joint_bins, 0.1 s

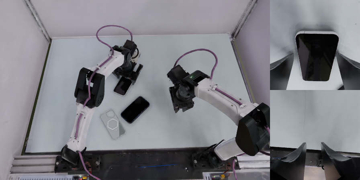R joints 33 86 66 -60 4 24, 217 -159 113, 18 3 -98, 16 -99 0, 31. L joints -26 140 117 -55 0 1, 443 93 15, 21 -11 -97, -44 -90 0, 88. Camera -158 31 972, 48 1 -87, -1 -100 -2

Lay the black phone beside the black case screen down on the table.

128 128 128 128 128 128 88 128 127 129 127 128 128 255
